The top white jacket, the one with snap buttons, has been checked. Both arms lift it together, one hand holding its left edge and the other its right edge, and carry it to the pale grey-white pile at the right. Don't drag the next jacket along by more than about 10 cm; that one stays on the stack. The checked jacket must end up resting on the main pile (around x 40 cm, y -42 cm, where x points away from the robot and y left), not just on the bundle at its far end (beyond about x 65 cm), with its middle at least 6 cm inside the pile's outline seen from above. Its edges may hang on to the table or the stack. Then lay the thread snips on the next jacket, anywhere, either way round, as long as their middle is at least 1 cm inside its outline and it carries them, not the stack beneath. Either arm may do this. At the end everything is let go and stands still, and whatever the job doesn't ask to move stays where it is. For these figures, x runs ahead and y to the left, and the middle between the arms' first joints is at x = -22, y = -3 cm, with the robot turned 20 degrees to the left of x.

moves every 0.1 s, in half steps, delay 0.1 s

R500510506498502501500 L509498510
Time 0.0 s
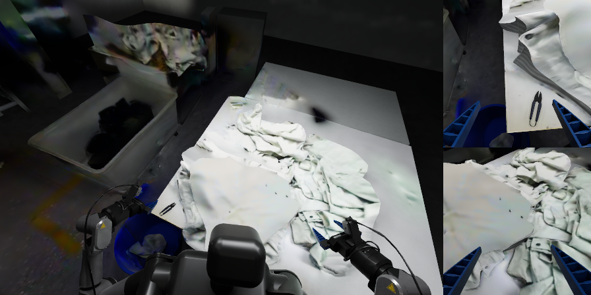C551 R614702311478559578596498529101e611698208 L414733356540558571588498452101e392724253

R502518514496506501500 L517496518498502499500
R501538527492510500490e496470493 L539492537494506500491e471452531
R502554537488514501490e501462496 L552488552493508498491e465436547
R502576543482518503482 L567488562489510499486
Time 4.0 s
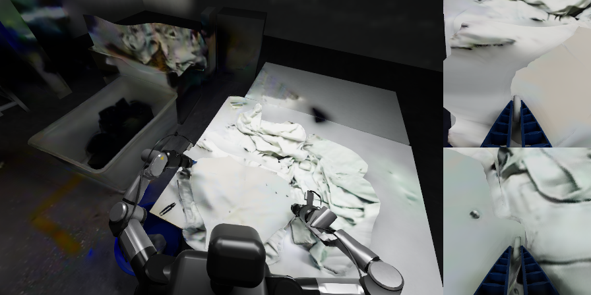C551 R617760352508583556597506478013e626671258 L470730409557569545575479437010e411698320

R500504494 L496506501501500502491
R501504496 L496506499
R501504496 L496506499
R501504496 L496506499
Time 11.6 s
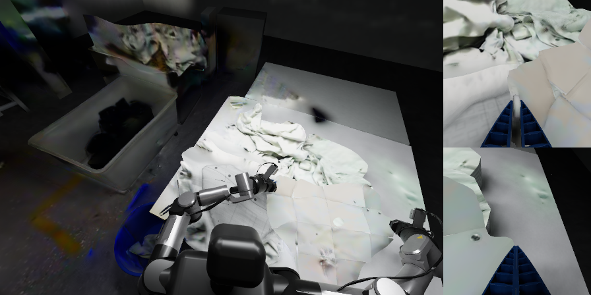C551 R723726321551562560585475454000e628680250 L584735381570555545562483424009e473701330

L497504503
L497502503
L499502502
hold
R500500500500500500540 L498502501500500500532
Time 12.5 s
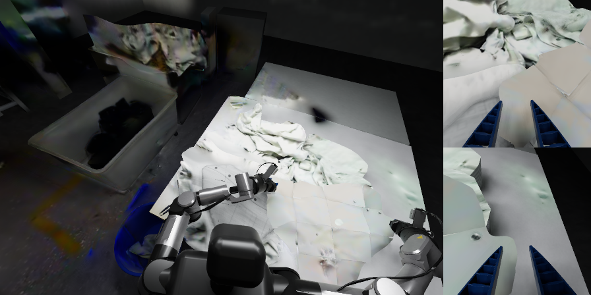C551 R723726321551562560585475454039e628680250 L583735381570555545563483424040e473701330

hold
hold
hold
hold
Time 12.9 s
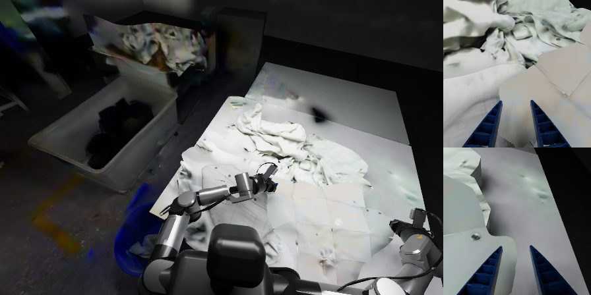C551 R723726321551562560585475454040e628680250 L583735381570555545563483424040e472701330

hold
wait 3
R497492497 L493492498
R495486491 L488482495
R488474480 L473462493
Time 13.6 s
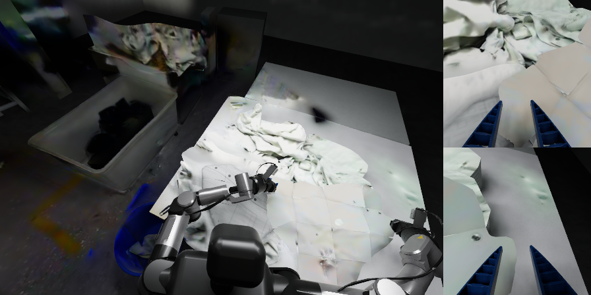C551 R722724321551562560585475454040e628680248 L582734380570555545563483424040e470700330

R482464474 L463448487
R477452469 L443440483
R474450466503500503500 L428442479501500502500
R471452469506500507500 L405456479502500506505
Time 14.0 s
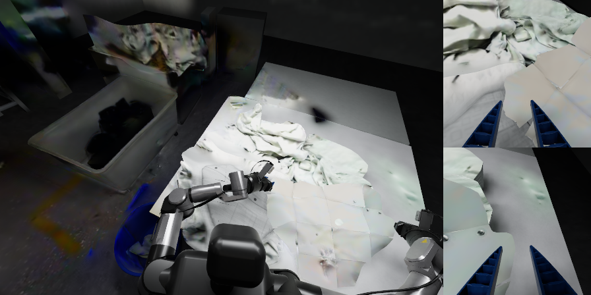C551 R719717316550562560585476454040e627679241 L573725377570556545563483424040e462697332

R468460474506502507500 L392468478504500507505
R466466476507502509500 L378486478504500507506
R464470477507500510500 L369492476504500507500e390516485
R467472478507502510500 L365498477503498510506e390518477
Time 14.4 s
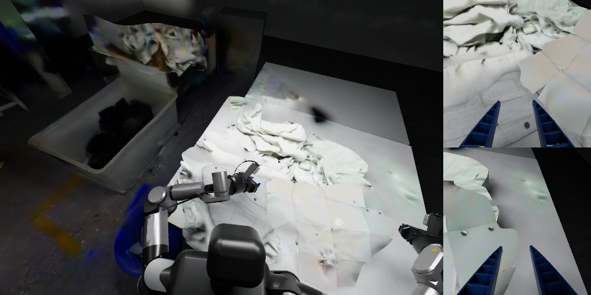C551 R711708310547563563586484452040e625679233 L547720372566559547563490423047e439694332

R467472478507502510500 L367496477502500508505
R467472478507502510500 L366494479505500509507
R466472476509502510500 L364496480505498509505
R467474480508500508500 L367498477503500510506
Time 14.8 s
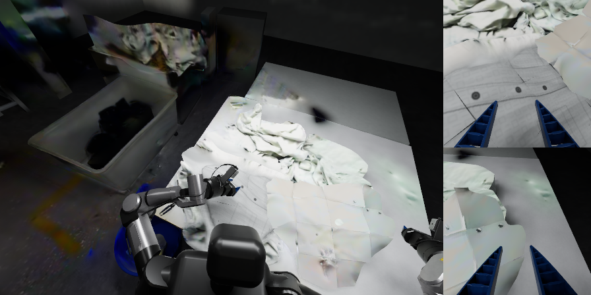C551 R705702306543562565586493450040e623680227 L520719367562562548564495423055e416694322

R470478481507502509500 L365504477501500510500e394486417
R478484487504502507500 L367512477498498509500e401484405
R483488490504500505500 L369522476496496509500
R490494494 L368532474494496510500
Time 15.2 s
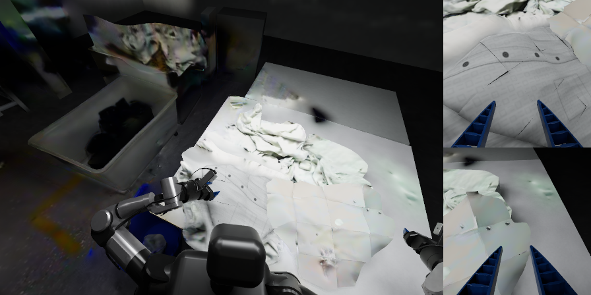C551 R700699303541562567586499449040e622680224 L497721362559566547564498423058e398689307

R495498497 L368538474493496510500
L366544475491496511500
L368548472491494513500
L353554479490490517500e544364411
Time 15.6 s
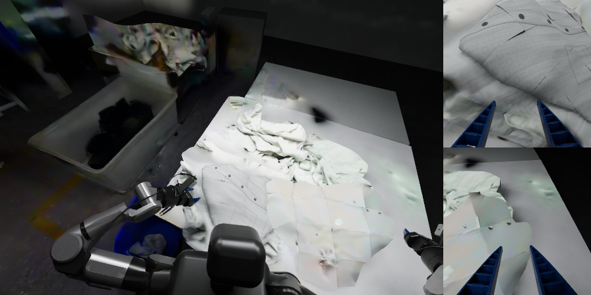C551 R700698302540561568586500449040e621680223 L471729355555571543562498422058e389666280

L340550478490488515500e521442426
L352544481493490510500e505482443
L374548481492494508500
L398562485491496507500
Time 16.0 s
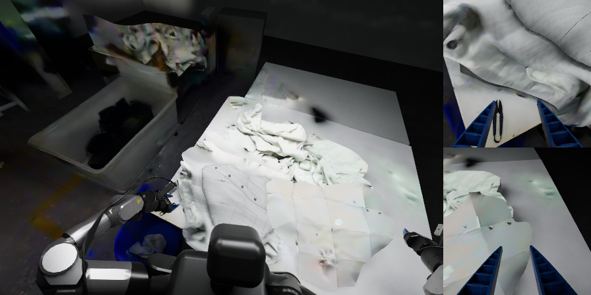C551 R699698302540562568586500449040e621680223 L445738351547578541566500424058e393654269

L410572490491496507500
L439582496493498506500
L457588504493498506500
L481578507
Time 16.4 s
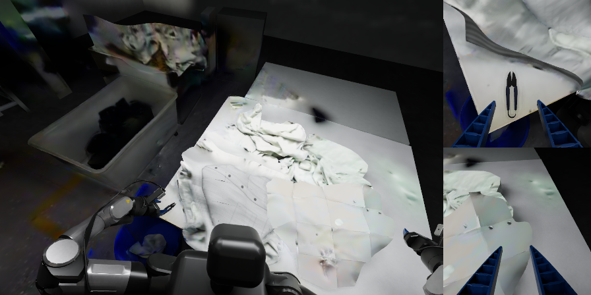C551 R699698302540562568586500449040e621680223 L428756350542583537567500426058e391659271

L495564512
L505542511
L507526509
L505510505
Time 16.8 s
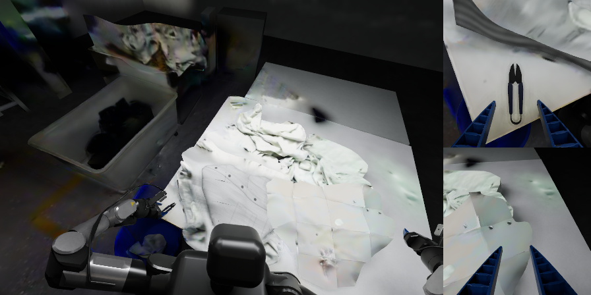C551 R699698302540562568586500449040e621680223 L428765352541584536567499426058e388665276

L503500503
hold
hold
L503504503501502502500
L506510507
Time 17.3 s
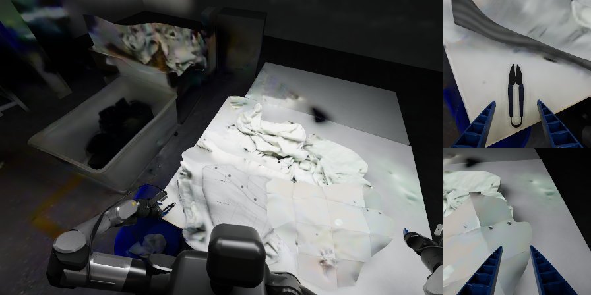C551 R699698302540562568586500449040e621680223 L428766352541584537567499426058e388666277

L509518510
L510524514501500502500
L512524513
L513520511
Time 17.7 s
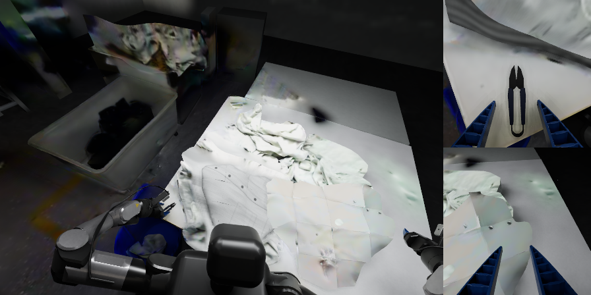C551 R699698302540562568586500449040e621680223 L430771354540584536567500426058e387670280

L509516510
L506512507
L503506503500500500460
L501502502500500500460
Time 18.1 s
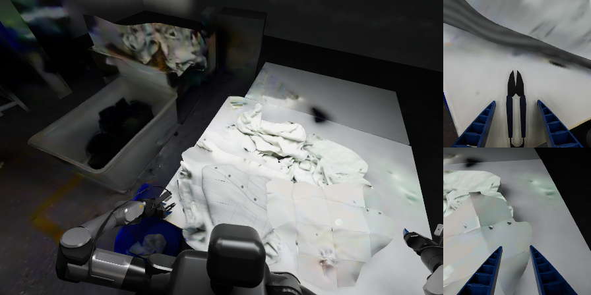C551 R699698302540562568586500449040e621680223 L432773355540584536567500425045e387673282

L499500502500500500460
L501500502500500500475
L500500500500500500478
L500500500500500500478
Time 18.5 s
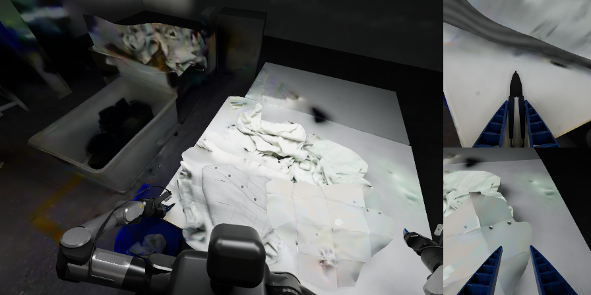C551 R699698302540562568586500449040e621680223 L432773356540584536567500426023e387673282

L500500500500500500478
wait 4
L500490500
L500480500
L503456503
L508440506
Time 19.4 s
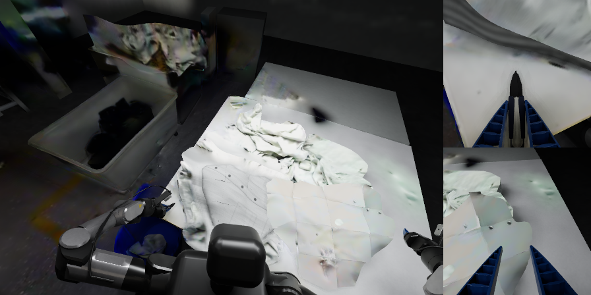C551 R699698302540562568586500449040e621680223 L432771355540584536567500426023e387671281

L522418513504498499490
L535408515
L552400523508498500490
L562398528510496499490
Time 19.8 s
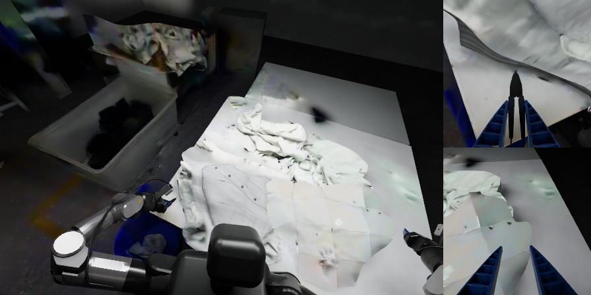C551 R699698302540562568586500449040e621680223 L438752358540583538569500428023e389665278

L570396528510498497490
L573396530510498497490
L579404532510498497490
L584412535510498499490
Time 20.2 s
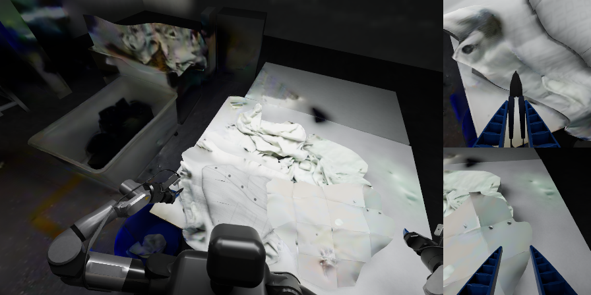C551 R699698302540562568586500449040e621680223 L452733364539581544572503431023e390667283

L596430540510500497490
L605442548510500497490
L610460552508500498490e552578627
L617468555507500496490e572562623
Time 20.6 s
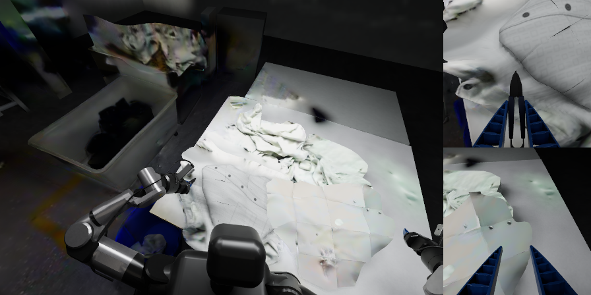C551 R699698302540562568586500449040e621680223 L468723371538579548574506432023e394676298

L618476552505498495490
L614480551506498498490
L604494546
L594504540504500499490
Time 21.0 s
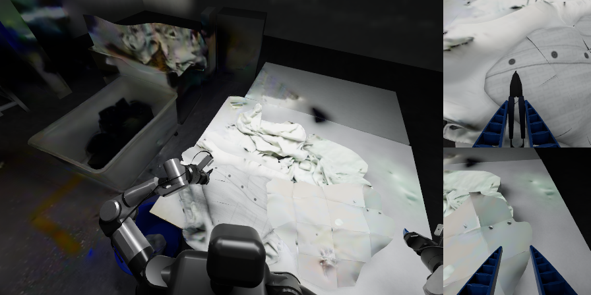C551 R699698302540562568586500449040e621680223 L494719383539576552575507434023e411684320

L576520533e560496537
L563530524e549496526
L541534520
L530534512
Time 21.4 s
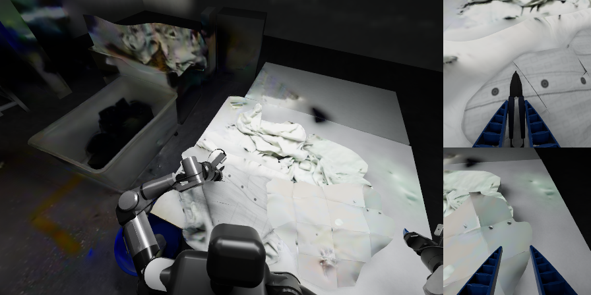C551 R699698302540562568586500449040e621680223 L507725389539576553575508434023e422685327

L517528508
L507526504
L503518503
L501514502
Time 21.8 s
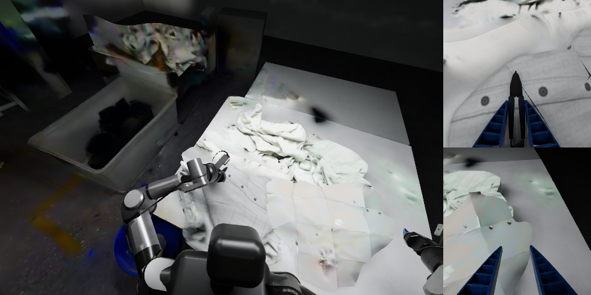C551 R699698302540562568586500449040e621680223 L509729390539575553575508434023e424687328

L502508499e498492499
L499506498e498492499
L499504498
L499504498
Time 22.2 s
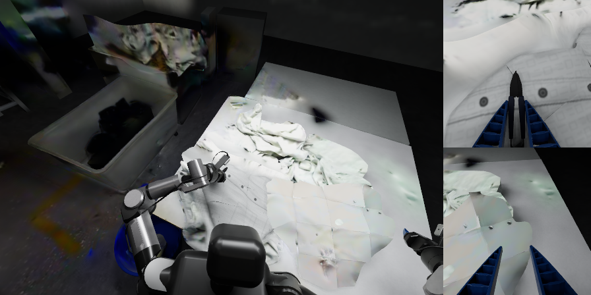C551 R699698302540562568586500449040e621680223 L509730391539575553575508434023e424687328

L499504498
L499504498
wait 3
L499502498498500501526
L499502498498500501526
L500500500500500500521
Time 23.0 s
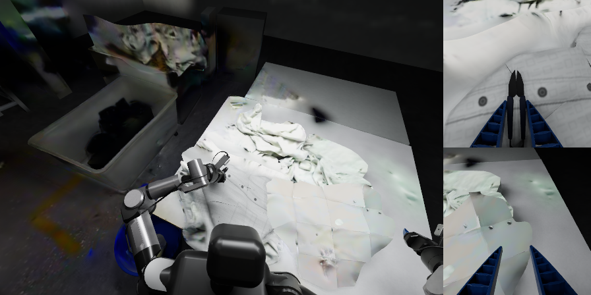C551 R699698302540562568586500449040e621680223 L510730390539576552575506434044e424687328

L497496505
L497498503
hold
hold
